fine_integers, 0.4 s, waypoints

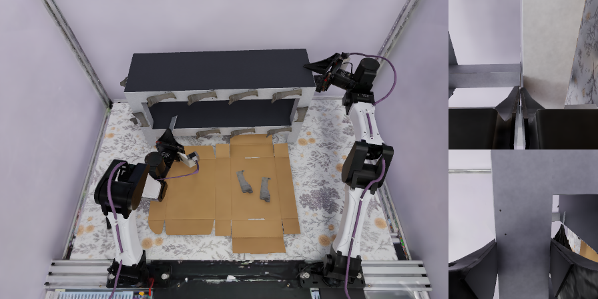R 613 -261 305, 58 81 1, 1 0 -100, 50. L 491 236 128, 95 -31 -2, -2 1 -100, 2. Camera -113 9 977, 52 2 -85, 0 -100 -2
61329,-26101,30497,-15102,4813,-4902,5004,49070,23612,12823,-10562,14595,-14222,179

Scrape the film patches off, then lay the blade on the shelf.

61316,-26030,30003,-15143,4823,-4780,828,46907,23590,14594,-11128,14434,-14614,0
